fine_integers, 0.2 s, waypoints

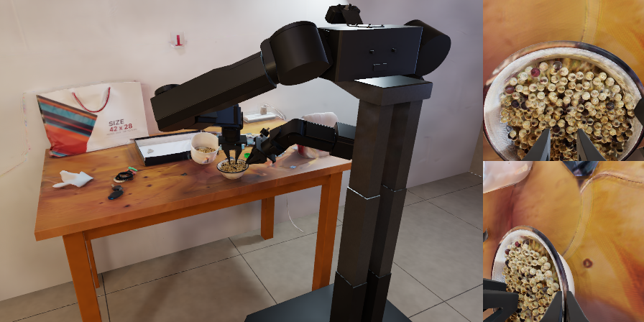R 372 150 50, 53 53 -67, -6 -76 -65, 3. L 376 212 61, 6 -3 -100, -36 -93 0, 18. Camera -758 692 598, 83 -38 -40, -41 -91 0
37166,14998,4973,-23697,3248,-6473,276,37561,21181,6113,30702,-5791,1079,1787

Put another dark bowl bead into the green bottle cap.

37169,14973,4957,-23710,3248,-6449,0,37577,21511,6117,30786,-5728,1081,1946
